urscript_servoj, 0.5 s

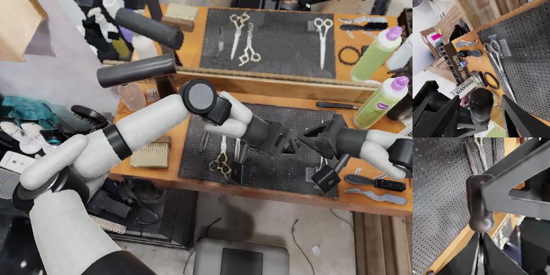R joints -65 72 -75 -121 -30 -23 -14, 391 -65 144, 33 71 -62, 23 58 78, 4. L joints -52 48 -54 -112 -60 -57 -9, 352 -32 141, -11 -77 -63, 43 54 -73, 44. Camera 125 80 726, 38 11 -92, 13 -99 -7
servoj([-1.1285, 1.2648, -1.3035, -2.1110, -0.5270, -0.3947, -0.2433]) # right
rq_move(244) # right
servoj([-0.9159, 0.8399, -0.9391, -1.9565, -1.0536, -0.9941, -0.1514]) # left
rq_move(130) # left

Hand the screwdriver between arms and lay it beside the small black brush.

servoj([-1.1290, 1.2648, -1.3035, -2.1110, -0.5265, -0.3962, -0.2443]) # right
rq_move(255) # right
servoj([-0.9483, 0.9319, -0.9032, -1.9787, -1.0252, -1.0434, -0.1085]) # left
rq_move(128) # left
